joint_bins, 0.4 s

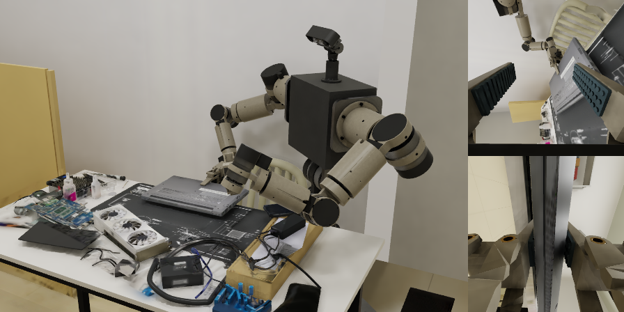R joints 153 -51 -43 101 -80 -63 -124, 410 -171 28, 73 69 -1, 1 -1 100, 20. L joints -140 -86 112 -72 -97 95 143, 411 131 204, -33 -91 -26, -7 30 -95, 66. Camera 948 1613 831, -32 -88 -34, -94 34 0

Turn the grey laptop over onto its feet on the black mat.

121 135 151 133 118 150 129 0 129 129 128 126 127 128 127 224
